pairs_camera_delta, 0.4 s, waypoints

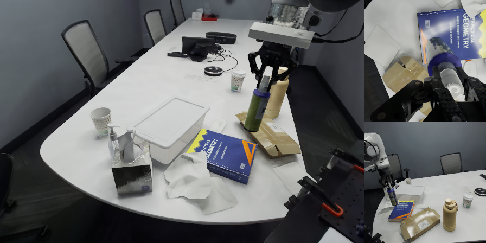R 245 -107 635, -7 82 57, -85 -34 39, 27. Camera 606, 2 -82 -57

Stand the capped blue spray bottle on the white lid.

position x=-122 y=-39 z=+51 rotation rx=+0.2 ry=+1.0 rz=-2.6 grip=-27
